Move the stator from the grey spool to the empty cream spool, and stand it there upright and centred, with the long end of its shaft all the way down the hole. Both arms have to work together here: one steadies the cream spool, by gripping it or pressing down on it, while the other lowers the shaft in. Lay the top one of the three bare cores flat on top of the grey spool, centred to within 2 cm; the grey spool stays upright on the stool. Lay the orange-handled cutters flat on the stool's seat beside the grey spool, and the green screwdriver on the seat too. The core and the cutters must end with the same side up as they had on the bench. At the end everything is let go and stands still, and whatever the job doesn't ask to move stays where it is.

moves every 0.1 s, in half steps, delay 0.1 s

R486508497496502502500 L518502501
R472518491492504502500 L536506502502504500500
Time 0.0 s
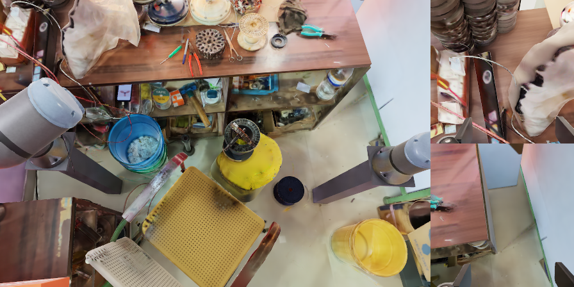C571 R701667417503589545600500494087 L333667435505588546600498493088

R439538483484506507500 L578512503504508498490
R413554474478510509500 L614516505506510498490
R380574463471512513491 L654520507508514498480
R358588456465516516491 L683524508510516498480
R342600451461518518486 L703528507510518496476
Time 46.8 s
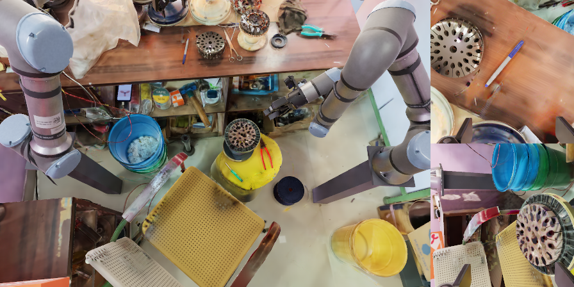C571 R559769377418546466542589518087 L467719465499600499415498447088

hold
hold
hold
hold
hold
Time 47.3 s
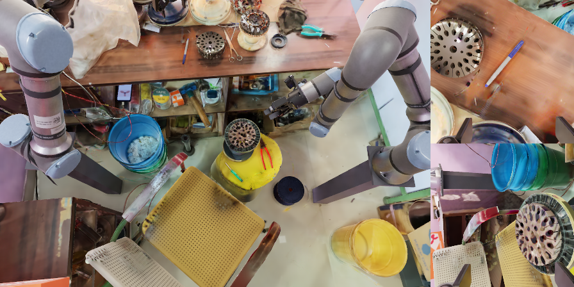C571 R559769377418546466542589518087 L467719465499600499415498447088

hold
hold
hold
hold
hold
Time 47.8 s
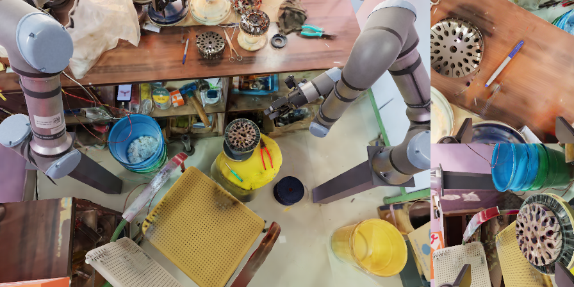C571 R559769377418546466542589518087 L467719465499600499415498447088

hold
hold
hold
hold
hold
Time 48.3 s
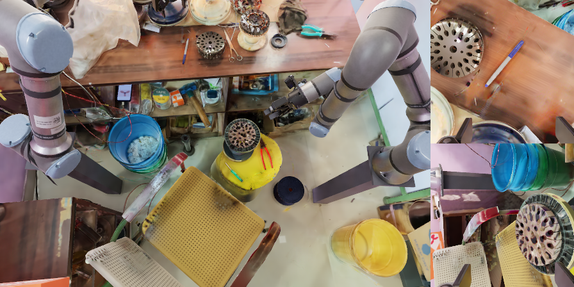C571 R559769377418546466542589518087 L467719465499600499415498447088

done
